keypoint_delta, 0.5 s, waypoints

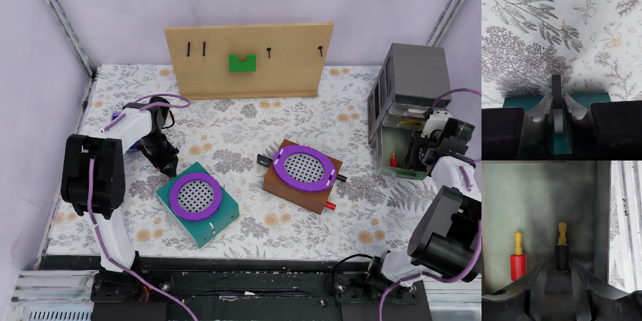R 462 875 500, 10 74 67, 99 0 -16, 27. L -223 928 496, -2 100 3, 75 0 66, 10. Camera 972, -1 87 50, 100 2 0

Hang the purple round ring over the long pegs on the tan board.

R484442485475503496507502499 L497499505489500499504500512
